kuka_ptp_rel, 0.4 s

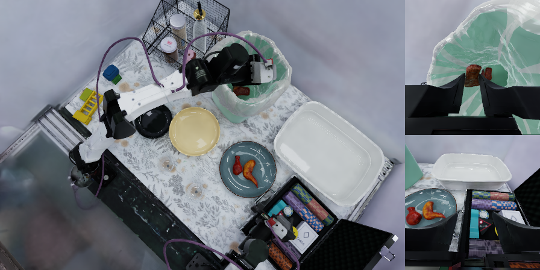R joints 1 81 4 69 5 -5, 327 -319 89, 98 -8 -16, -7 -99 11, 91. L joints -25 136 138 -32 -2 33, 599 53 226, 80 -33 -50, -58 -65 -49, 34. Camera 188 -95 963, 18 16 -97, 66 -75 0

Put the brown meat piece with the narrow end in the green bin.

L: PTP_REL {A1 0.18, A2 -0.16, A3 -0.44, A4 0.27, A5 0.14, A6 0.08}
L: GRIP(7.0)
